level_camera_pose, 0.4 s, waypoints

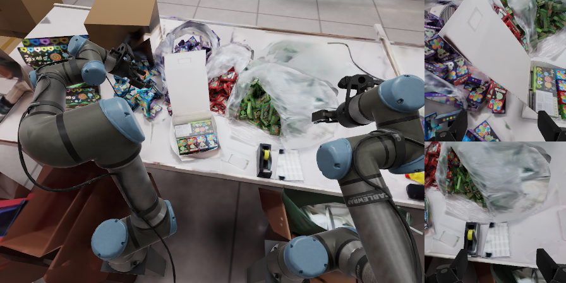R 391 612 475, 2 88 47, 100 0 -5, 87. L -268 770 813, 64 73 25, 39 -3 -92, 87. Camera 1026, 2 84 54, 100 -3 0
R598653369502588547600500495087 L433692453564573525539497408087

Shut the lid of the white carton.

L436700466570570514520500402087
